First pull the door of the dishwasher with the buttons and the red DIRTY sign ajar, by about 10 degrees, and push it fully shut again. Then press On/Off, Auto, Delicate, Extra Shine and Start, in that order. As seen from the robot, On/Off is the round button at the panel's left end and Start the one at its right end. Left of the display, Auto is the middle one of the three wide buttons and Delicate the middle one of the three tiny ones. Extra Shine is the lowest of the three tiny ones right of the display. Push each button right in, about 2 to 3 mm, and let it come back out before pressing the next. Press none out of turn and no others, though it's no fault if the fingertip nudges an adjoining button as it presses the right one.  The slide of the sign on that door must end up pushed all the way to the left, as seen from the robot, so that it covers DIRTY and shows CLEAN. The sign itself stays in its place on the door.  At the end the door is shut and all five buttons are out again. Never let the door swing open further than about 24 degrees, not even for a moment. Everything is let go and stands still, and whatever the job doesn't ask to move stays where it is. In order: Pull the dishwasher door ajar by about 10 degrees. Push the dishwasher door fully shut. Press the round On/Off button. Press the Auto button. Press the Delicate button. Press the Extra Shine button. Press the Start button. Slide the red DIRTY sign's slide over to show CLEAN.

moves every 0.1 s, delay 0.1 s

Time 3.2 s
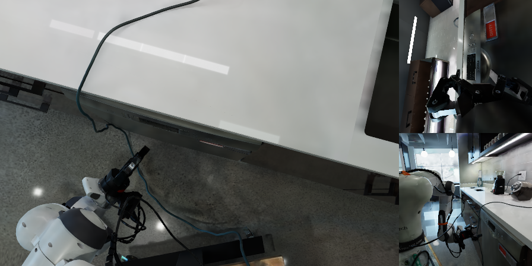C582 R462804280564459565514589543088e432717214

R492498504505497499500
R494495503504498499500
R495494503503498499500
R495495502503498499500
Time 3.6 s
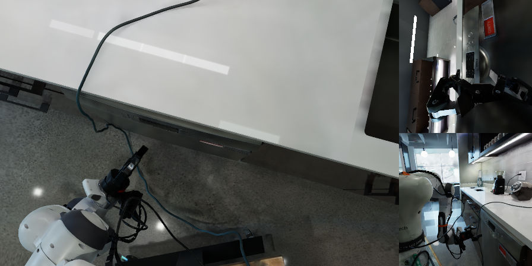C582 R461805281562457566512588546088e432720213

R496495501503498498500
R496496501
R497498500
hold
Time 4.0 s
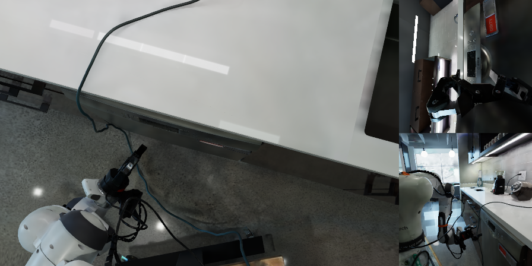C582 R460804281561455566513587548088e431720213

hold
hold
hold
hold
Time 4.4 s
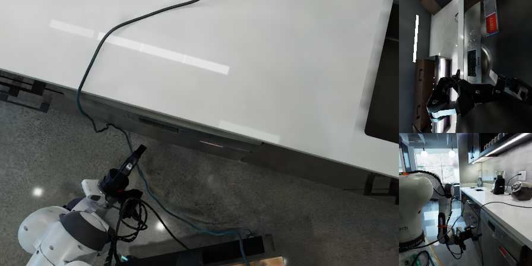C582 R460804281560454566513586548088e431721213

hold
R511495511
R520490521
R526487526
R532487528498501502500
R535487528496502503500
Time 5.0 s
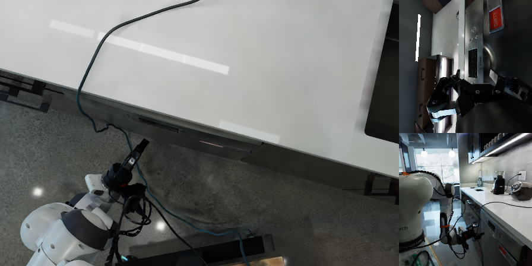C582 R463801286558451565515585551088e432721214

R532486524496502504500
R527486521495501504500
R520486517495501504500
R515487514495501504500
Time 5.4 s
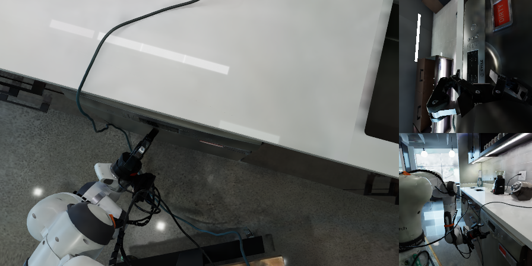C582 R470797294558450564516584552088e435718218

R512487512495501504500
R511488512495501504500
R511486510495501504500
R511485508495501503500
